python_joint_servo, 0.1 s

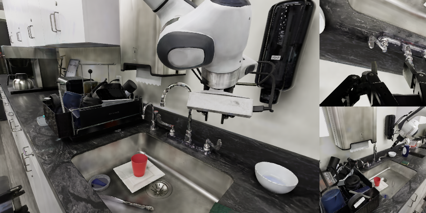R joints -32 24 10 -106 40 147 -78, 693 -232 217, 52 22 -83, -38 92 1, 45. Camera 206 -458 399, 69 67 -28, 71 -71 4
arm.servo_j([-0.555, 0.410, 0.170, -1.848, 0.702, 2.564, -1.363])
arm.gripper.move(0.045)

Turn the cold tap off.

finish()
